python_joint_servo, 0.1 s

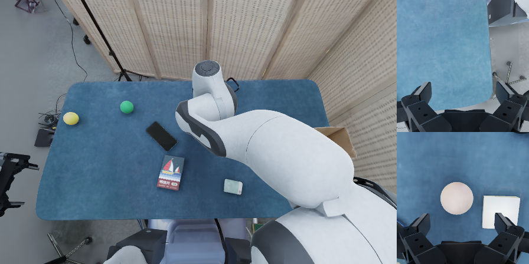R joints 15 33 9 -101 -8 133 -26, 609 16 112, 1 -1 -100, 17 -99 1, 85. L joints 15 -43 23 -150 16 109 72, 253 477 326, 0 0 -100, -100 1 0, 85. Camera 263 8 833, 36 4 -93, 11 -99 0
right.servo_j([0.264, 0.570, 0.164, -1.757, -0.139, 2.317, -0.451])
right.gripper.move(0.085)
left.servo_j([0.254, -0.746, 0.408, -2.615, 0.286, 1.898, 1.260])
left.gripper.move(0.085)

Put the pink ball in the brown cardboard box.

right.servo_j([0.267, 0.639, 0.168, -1.691, -0.135, 2.322, -0.453])
